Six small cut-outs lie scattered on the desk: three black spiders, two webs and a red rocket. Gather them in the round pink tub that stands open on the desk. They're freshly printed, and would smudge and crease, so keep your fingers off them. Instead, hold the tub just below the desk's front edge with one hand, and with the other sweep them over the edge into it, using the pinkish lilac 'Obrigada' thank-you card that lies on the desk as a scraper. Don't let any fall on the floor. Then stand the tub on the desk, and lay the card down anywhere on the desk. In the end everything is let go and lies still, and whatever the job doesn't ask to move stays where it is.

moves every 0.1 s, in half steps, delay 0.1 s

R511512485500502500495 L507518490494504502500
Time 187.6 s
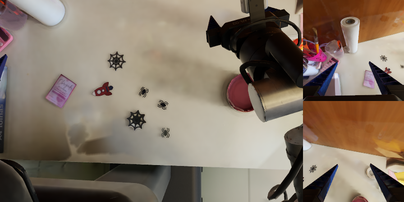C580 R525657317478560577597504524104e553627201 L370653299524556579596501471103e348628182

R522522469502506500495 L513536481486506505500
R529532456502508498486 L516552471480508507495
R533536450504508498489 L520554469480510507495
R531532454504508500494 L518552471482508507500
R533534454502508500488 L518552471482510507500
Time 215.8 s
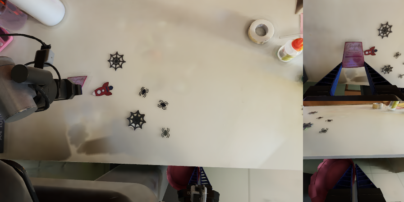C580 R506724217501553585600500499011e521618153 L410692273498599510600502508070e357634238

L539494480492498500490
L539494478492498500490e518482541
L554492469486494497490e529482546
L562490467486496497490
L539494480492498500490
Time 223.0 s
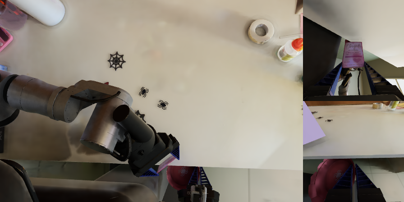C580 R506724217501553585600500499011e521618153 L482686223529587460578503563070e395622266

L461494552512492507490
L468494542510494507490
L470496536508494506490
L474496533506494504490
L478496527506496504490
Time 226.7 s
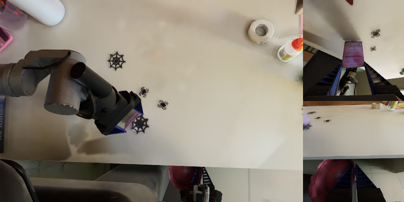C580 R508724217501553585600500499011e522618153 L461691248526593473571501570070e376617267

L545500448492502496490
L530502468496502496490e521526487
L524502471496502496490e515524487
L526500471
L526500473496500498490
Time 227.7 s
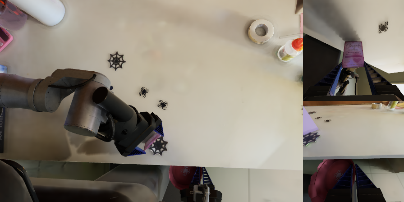C580 R508724217501553585600500499011e522618153 L474691235530589467573501569070e385623265

L505504490
L505504490498500500490
L507502490
L507502490
L504502492
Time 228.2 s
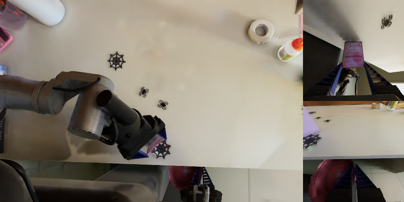C580 R508724217501553585600500499011e522618153 L476691232531589466573501569070e387624265

L502504496
hold
hold
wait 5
L513500487498500498490
L526500471496498496490
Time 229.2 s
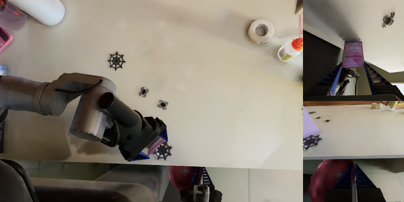C580 R508724217501553585600500499011e522618153 L476691232531589466573501569070e388625264

L532498464496500496490
L532498464496502496490
L530500470496500496490
L526502473496500496490
L524500473
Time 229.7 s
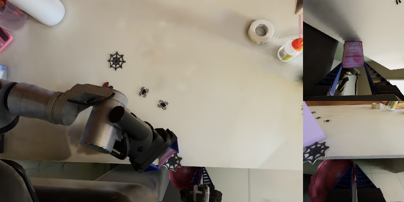C580 R508724217501553585600500499011e522618153 L485691223535586463572501569070e395628261

L524498473496500498490
L524498473
L524500473498500498490
L508484492500504498490
L489470513500506500490
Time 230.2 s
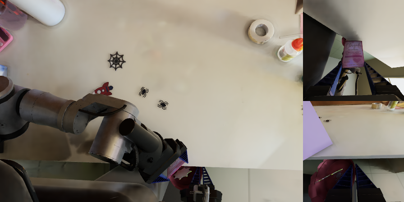C580 R508724217501553585600500499011e522618153 L490690216535585460573502568070e399628260

L476474543504514502490
L467486558506524504490e496458536
L475496553506516504490e498464530
L475496555508516502490
L465494556508524502490
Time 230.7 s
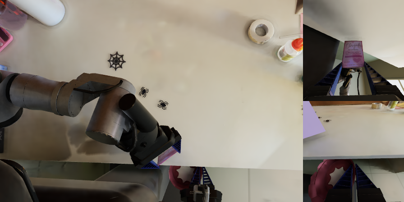C580 R508724217501553585600500499011e522618153 L482686227526587458584501555070e398622266

L471496556506518504490
L473496555506518504490
L467494560508522502490
L471494554508516502490
L471496552508518502490
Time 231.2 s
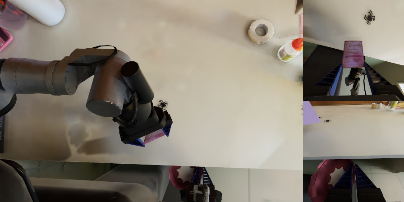C580 R508724217501553585600500499011e522618153 L474686241515590460592501538070e398615270

L467494558508524502490
L471494554506518502490
L477494545506514500490
L478496539506514500490
L482494535504512500490
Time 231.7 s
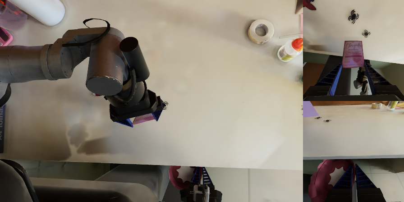C580 R508724217501553585600500499011e522618153 L466685253507593463598501521070e398611272

L486494529502510500490
L489496523502508500490
L491496520504506500490
L493496516
L493496514502504500490
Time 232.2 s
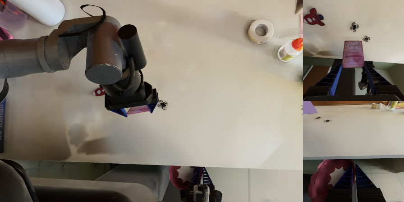C580 R508724217501553585600500499011e522618153 L463685258504593464599501514070e398609273

L493498514
L495496512502504500490
L495496512
L495496510502504500490
L496498508
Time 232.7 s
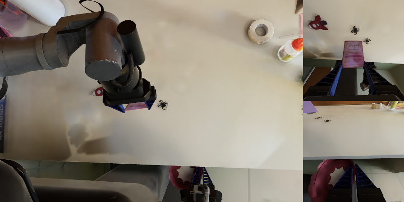C580 R508724217501553585600500499011e522618153 L462685260503594465599501511070e398608274

L498498506
L500498504e500488504
Le500488504
L500498504
hold
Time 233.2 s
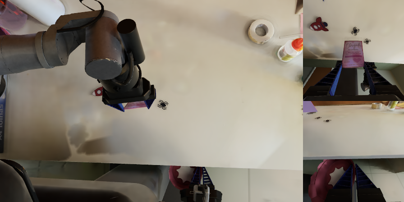C580 R508724217501553585600500499011e522618153 L461685261502594466599501510070e398607274

hold
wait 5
L495502510498494500490
L493506522496488500490
L490510537494478498490
L489512545492472498490
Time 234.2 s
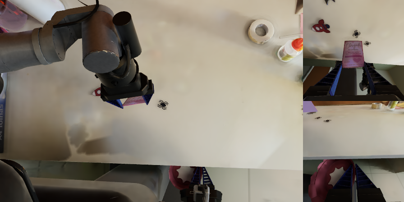C580 R508724217501553585600500499011e522618153 L460685265506593464598501518070e396607274

L485518555492472498490
L485520559492474498490
L485522549494484498490
L488522539498494500490
L497516510
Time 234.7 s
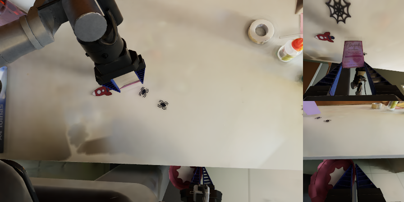C580 R508724217501553585600500499011e522618153 L456691278514591461594501534070e394609274

L504510492
L509506476
L510502468
L512500459
L515500453500498500490
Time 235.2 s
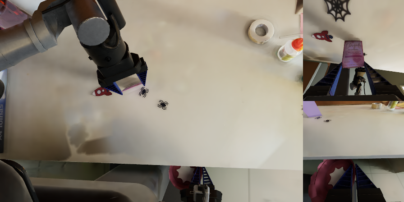C580 R508724217501553585600500499011e522618153 L458692274514591461594501535070e394610273

L521500441500496498490
L524502433500496498490
L515500453
L517500453498500500490
L523500443500496500490
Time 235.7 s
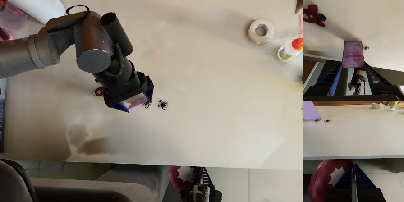C580 R508724217501553585600500499011e522618153 L463692261516591462592501540070e391613272

L521500447
L521500447496498498490e503522488
L525500439494494498490e503528484
L519496451494498498490
L521496455492498496490
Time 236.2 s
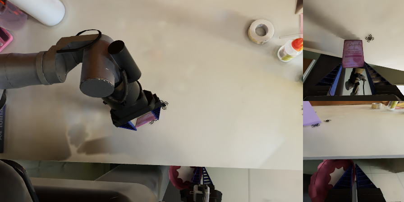C580 R508724217501553585600500499011e522618153 L469691248518590460590501543070e392617269

L527498441490494495490
L532498430488494493490
L532498430486496493490
L534498432488494493490
L534498432492494496490
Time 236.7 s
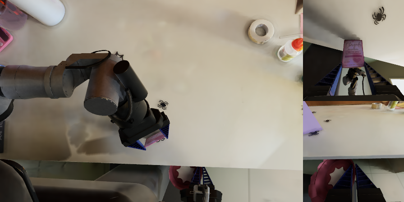C580 R508724217501553585600500499011e522618153 L477691233525585453587501549070e394622266

L518498457
L516498461496498498490
L525498455494496496490
L525496447492498496490
L522498457494496498490
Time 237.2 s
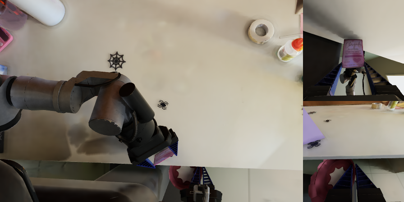C580 R508724217501553585600500499011e522618153 L483691221529582450586501552070e396626263

L520498461
L520498459496500498490
L522498459
L522500461
L509484488502502500490
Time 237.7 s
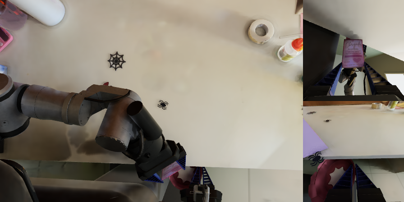C580 R508724217501553585600500499011e522618153 L488691212530580449585501552070e400628261

L493468516504504500490
L487472547506510502490
L484486563510514505490e512458531
L486494569512512505490e512458529
L482496569512514505490
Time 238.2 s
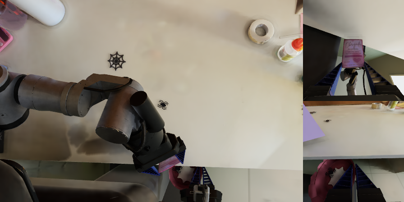C580 R508724217501553585600500499011e522618153 L484686223523584451590501544070e403622265

L482494571512514505490
L484494571512514505490
L484494565510514505490
L487496555510510505490
L492496544508508502490
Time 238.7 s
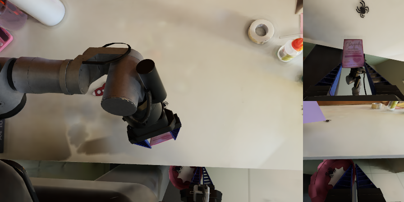C580 R508724217501553585600500499011e522618153 L479685240513590458595501532070e405614270

L492496536506508500490
L494496528504506500490
L495496522504504502490
L497496518e506480508
L499496514502504500490e506480508
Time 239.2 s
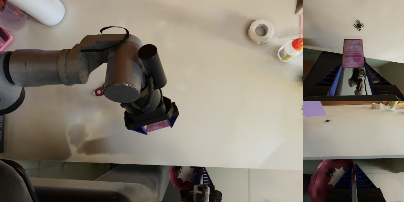C580 R508724217501553585600500499011e522618153 L478684246511591460596501527070e406611271

L495500516
L497500510502502500490
L497500510
L497500510502502500490
L495500512504502502490
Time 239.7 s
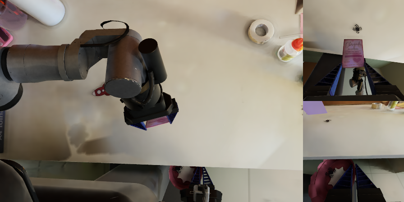C580 R508724217501553585600500499011e522618153 L477684249509592462597500525069e407609272

L498498508
hold
hold
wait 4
L497508518
L492514536498500498490
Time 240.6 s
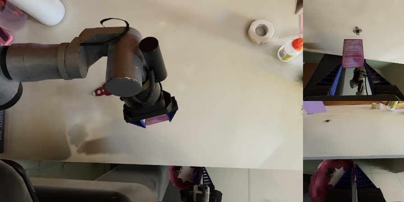C580 R508724217501553585600500499011e522618153 L477684251508592463597501524069e407608272

L487522551498496498490
L485528559
L490520543
L492518530500496500490
L494522528504498500490
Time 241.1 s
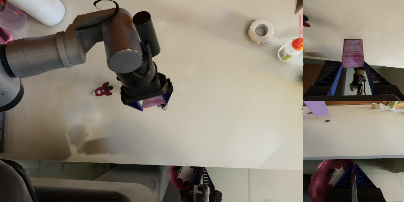C580 R508724217501553585600500499011e522618153 L474690263510592463597500525069e407609272

L497520514502498500490
L500512492
L503506478496500500490
L506500470494502500490
L508498462492504498490
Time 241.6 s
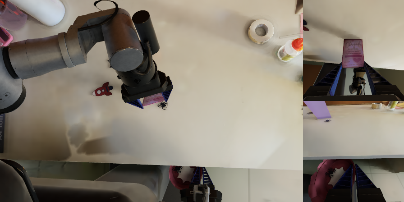C580 R508724217501553585600500499011e522618153 L474693263510592463597500526069e408611271

L508498456492506498490
L511496447490506497490e506502498
L512496437486508497490e510504497
L510498434488508497490
L512498431486504497490
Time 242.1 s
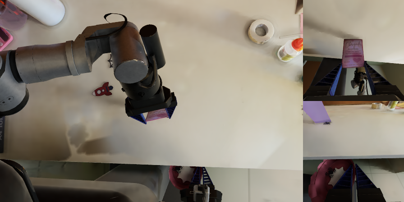C580 R508724217501553585600500499011e522618153 L477692249510588454598500521069e409613270

L512496425486498497490
L512496425486492497490
L512498427488490497490
L514500429490486497490
L509498452494492498490
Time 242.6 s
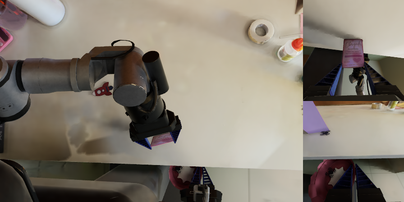C580 R508724217501553585600500499011e522618153 L480691233515583446596501527070e407617268

L508498456494490498490
L517500449494480498490
L515498441492480498490
L513498447492482496490
L515498455494486496490
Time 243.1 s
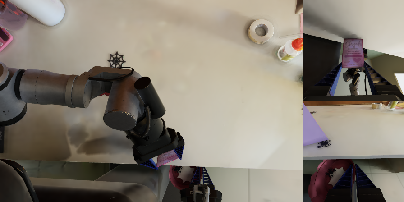C580 R508724217501553585600500499011e522618153 L485691220526579445590500544069e403622265

L514498457496490498490
L516498457
L517498455
L503482484
L489468513
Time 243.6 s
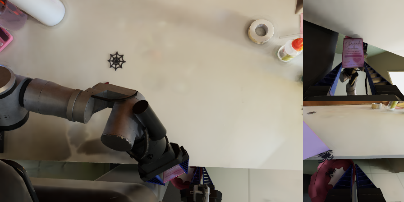C580 R508724217501553585600500499011e522618153 L488690211529578445588500548069e402623264

L478476543502500502490
L471488556506500502490
L471496558506500502490
L471496556504500502490
L469496560506500502490
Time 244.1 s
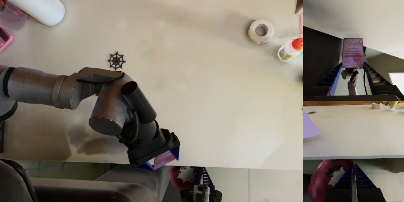C580 R508724217501553585600500499011e522618153 L481687224527581448588501547069e397619268

L466498564506500502490
L468496562506500502490
L468498564506498502490
L468496562506498502490
L466498562506500502490
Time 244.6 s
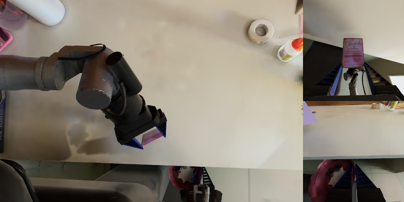C580 R508724217501553585600500499011e522618153 L473686239525584452588500547069e390615271

L468496562506500502490
L468496562
L468496564506498502490
L466498566506498504490
L468498562506500502490e488494501
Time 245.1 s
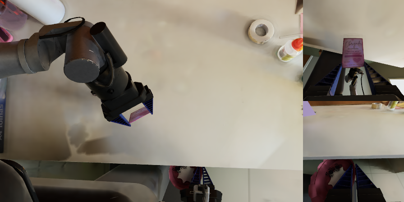C580 R508724217501553585600500499011e522618153 L463686256522587457588500547069e385610273

L468498562506500502490e488496499
L468498562504498502490
L468498562506498502490
L469496558506498502490
L473496551
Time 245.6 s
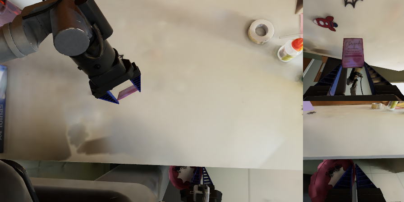C580 R508724217501553585600500499011e522618153 L455685272520590461589500546069e383608274

L480498543504498502490
L484498533
L487498525
L489498521502500500490
L491498518
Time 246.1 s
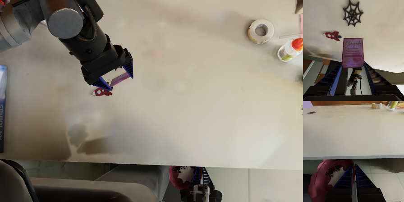C580 R508724217501553585600500499011e522618153 L450685280519591463588500547069e383606274

L493498516
L493498514
L495498510
L497498510502500500490
L497498510
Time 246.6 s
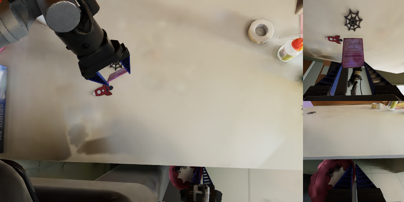C580 R508724217501553585600500499011e522618153 L449685283519591464588500547069e383605275

L495500510
L496500506
hold
hold
hold
